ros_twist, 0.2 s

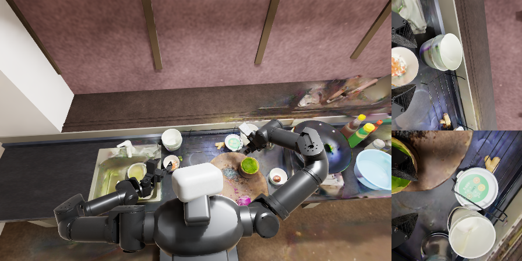R 478 -365 186, 30 -9 -95, 50 -83 24, 56. L 438 168 193, 82 -34 -46, -38 -93 0, 63. Camera -147 8 1353, 56 -3 -83, -7 -100 -1

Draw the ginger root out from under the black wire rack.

right_twist: {linear: {x: 0.079, y: 0.110, z: -0.002}, angular: {x: -0.21, y: 0.02, z: 0.71}}
right_gripper: {position: 0.055}
left_twist: {linear: {x: 0.000, y: 0.000, z: 0.000}, angular: {x: 0.00, y: 0.00, z: 0.00}}
left_gripper: {position: 0.062}
